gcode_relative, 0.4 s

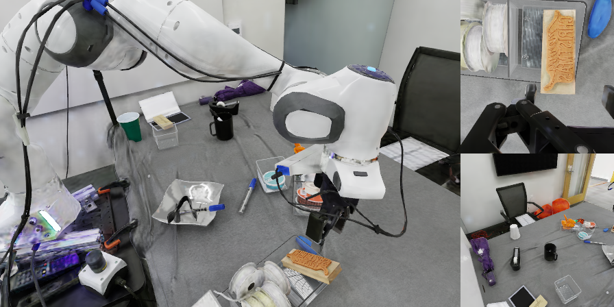R 566 -474 152, -12 -4 -99, 96 23 -13, 69. Camera 252 -727 635, 33 75 -57, 89 -44 -7

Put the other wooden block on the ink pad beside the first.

G91 G1 X0.3 Y0.1 Z1.2 A0.0 B0.0 C0.0 S69.3
